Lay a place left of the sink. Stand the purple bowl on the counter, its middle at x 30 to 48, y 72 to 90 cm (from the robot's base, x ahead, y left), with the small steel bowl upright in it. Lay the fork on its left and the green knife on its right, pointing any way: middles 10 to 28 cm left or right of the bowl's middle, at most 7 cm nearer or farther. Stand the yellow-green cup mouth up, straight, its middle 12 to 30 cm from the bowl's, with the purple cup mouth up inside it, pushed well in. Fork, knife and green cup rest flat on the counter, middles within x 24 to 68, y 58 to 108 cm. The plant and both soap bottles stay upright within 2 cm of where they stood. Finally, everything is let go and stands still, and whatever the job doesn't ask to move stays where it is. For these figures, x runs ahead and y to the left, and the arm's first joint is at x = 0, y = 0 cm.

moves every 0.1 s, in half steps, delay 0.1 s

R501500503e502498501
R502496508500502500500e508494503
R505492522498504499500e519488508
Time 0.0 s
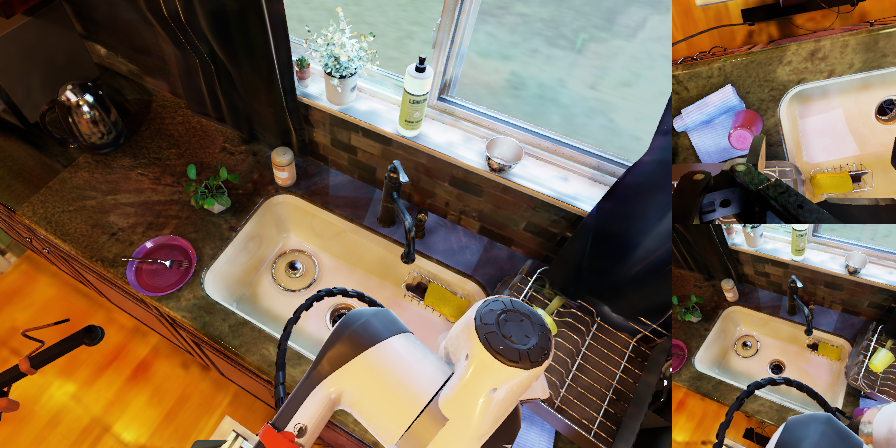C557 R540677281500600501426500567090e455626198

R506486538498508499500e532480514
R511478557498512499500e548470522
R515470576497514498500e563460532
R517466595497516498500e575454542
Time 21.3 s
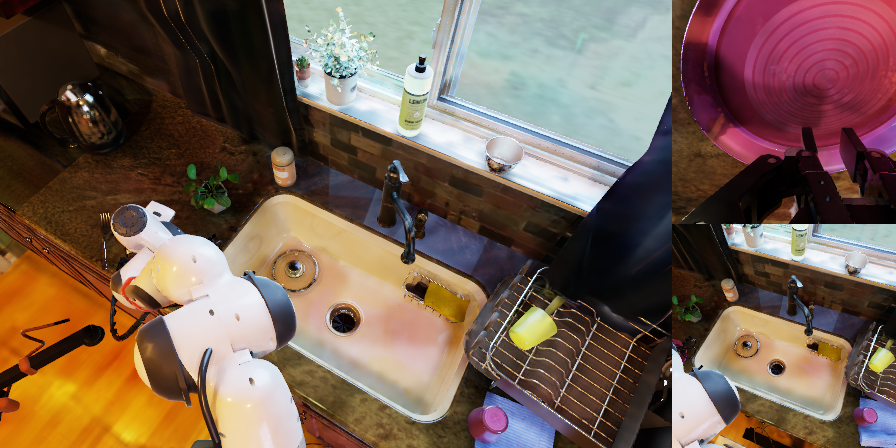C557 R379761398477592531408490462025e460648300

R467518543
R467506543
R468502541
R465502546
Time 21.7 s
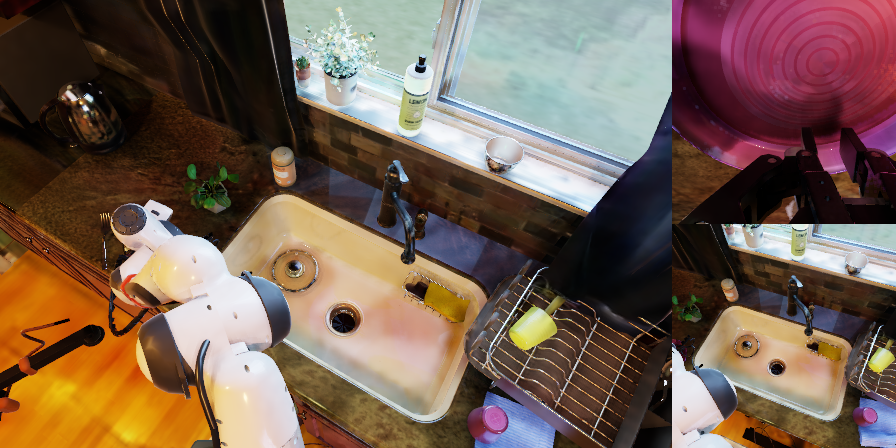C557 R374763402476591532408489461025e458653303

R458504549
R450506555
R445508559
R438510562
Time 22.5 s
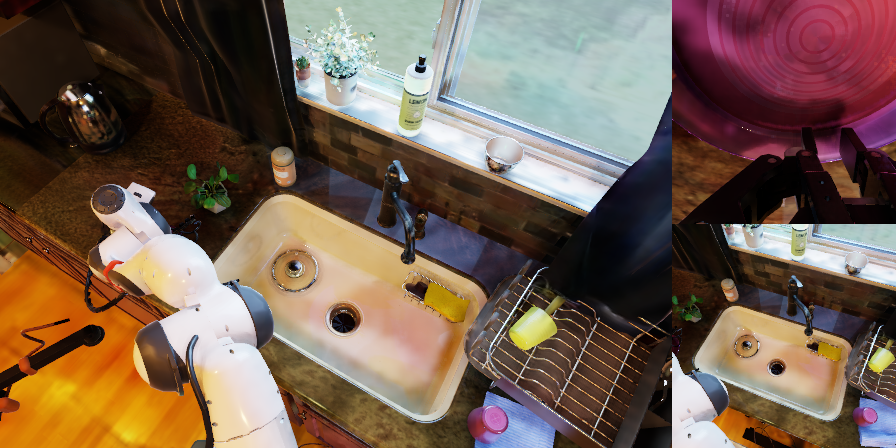C557 R362763416478592533408492461025e449671306

R476506522
R484504513
R490502505
R492500502
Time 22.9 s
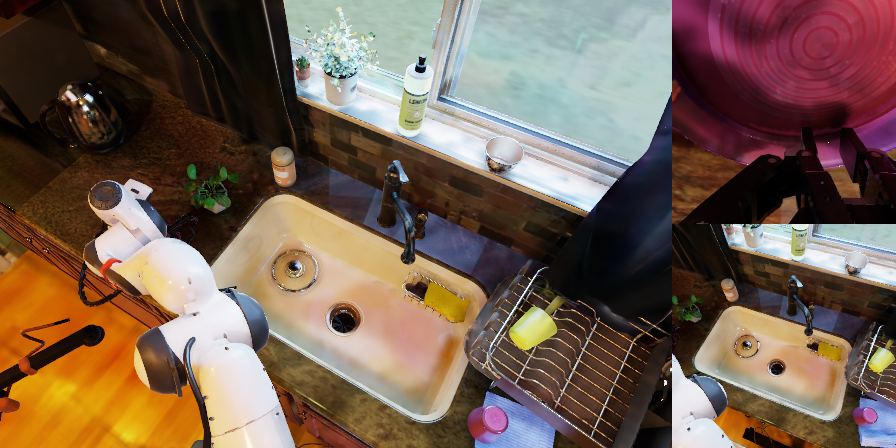C557 R359764419477591534408491461025e446679307

R491500499
R494500498
R496500499
hold
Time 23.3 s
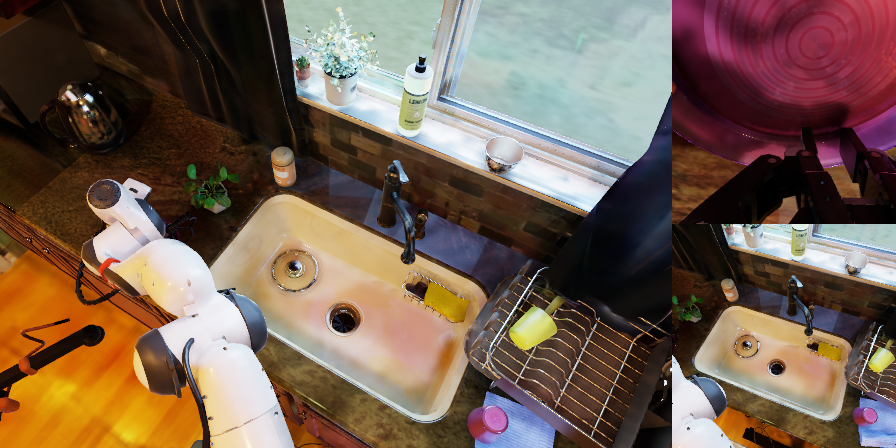C557 R358764419477591533408491461025e445680307

hold
hold
hold
hold
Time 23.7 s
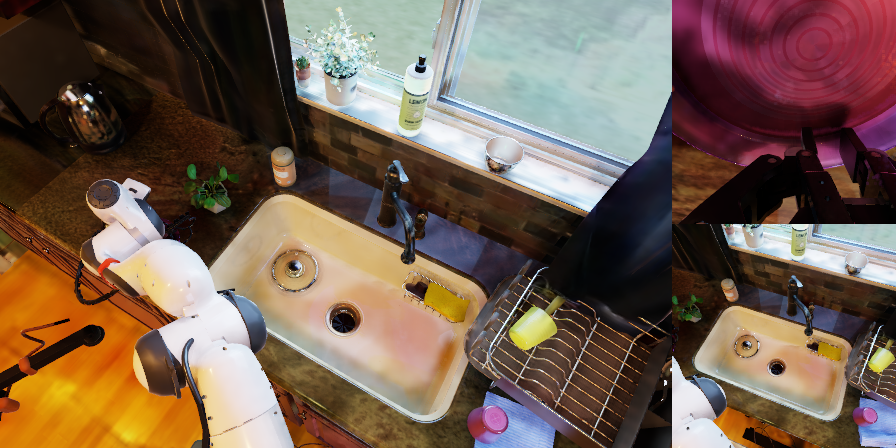C557 R358764419477591533408491461025e445680307

hold
R509474489501502498505
R515448481500500500505
R546410466500504500500
R579382451500508500500
R625372440499514502500
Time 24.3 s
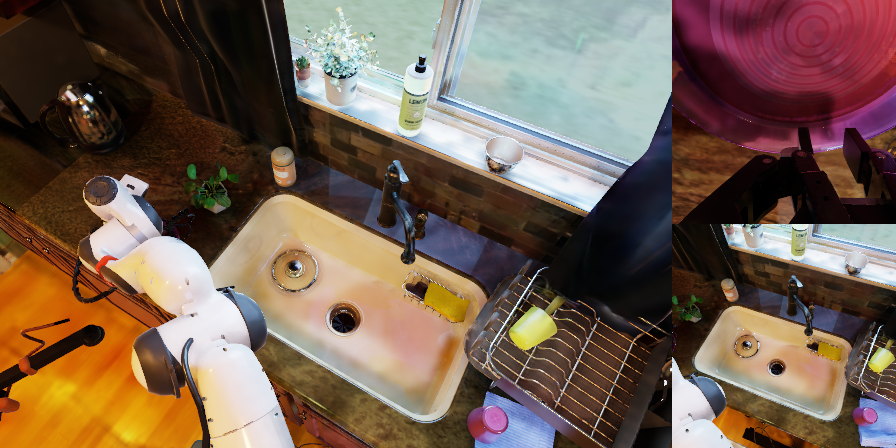C557 R360756419477591535408492461030e449672306

R657374431499520502500
R679384419499522502500
R684398405496522502500
R681408398498522503500
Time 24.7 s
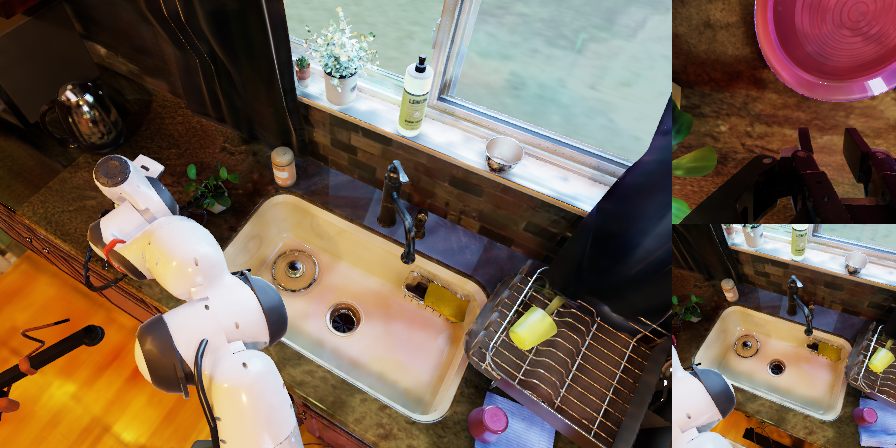C557 R381736419479590538405491470030e460649300

R676410398499522504500
R676410402501522503500
R674412406502520504500
R673414410503518502500
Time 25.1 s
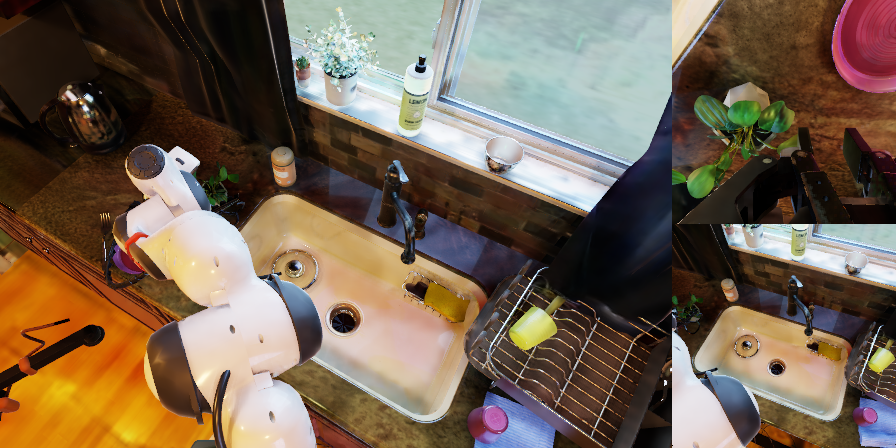C557 R407722412482590540402489481030e472631288

R673418414503518502500
R674422420504518501500
R673426424504516501500
R673432429506516499500
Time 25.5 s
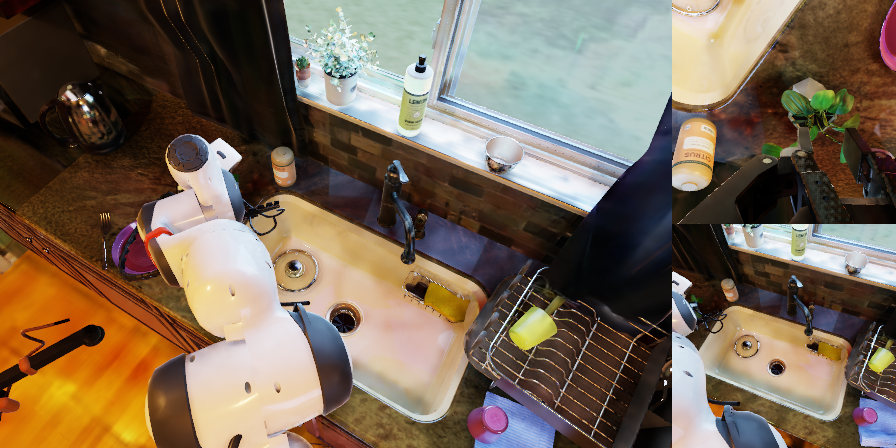C557 R429710408483589542401486490030e479621275

R673436432506518499500
R677440434504518498500
R679444435504518498500
R679446438502518497500
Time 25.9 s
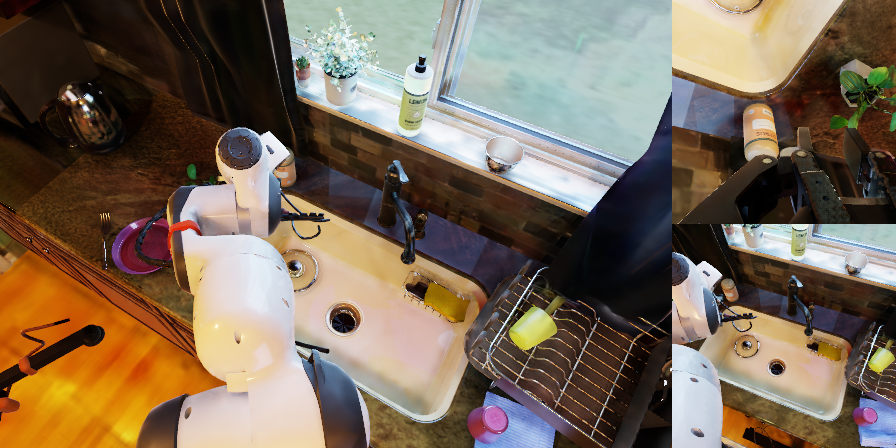C557 R459697403486587546401483501030e482614260

R678448439502518497500
R674450442501518498500
R673452443501518498500
R671456449500518500500
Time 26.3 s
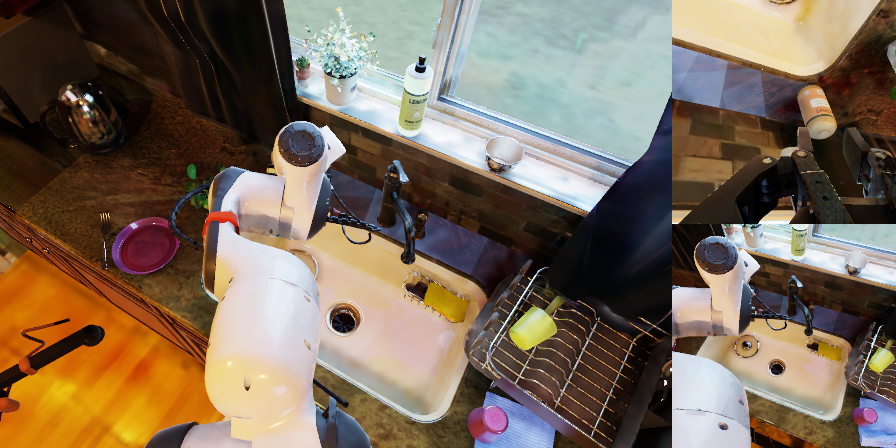C557 R483688400489587549402483509030e484612252

R671458454500518500500
R670458463500518500500
R671458473500518500500
R671462483499518502500
